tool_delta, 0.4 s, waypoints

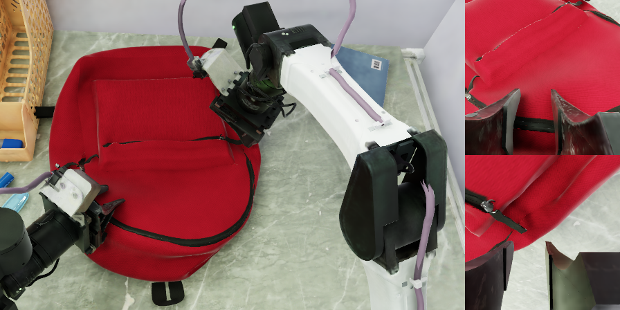R 113 688 455, -21 96 17, 50 -5 86, 32. L -111 661 303, 58 15 80, 81 2 -59, 31. Camera 760, 10 86 51, 99 -12 0

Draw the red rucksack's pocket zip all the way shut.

R514479491508507498501 L472506492497488499502
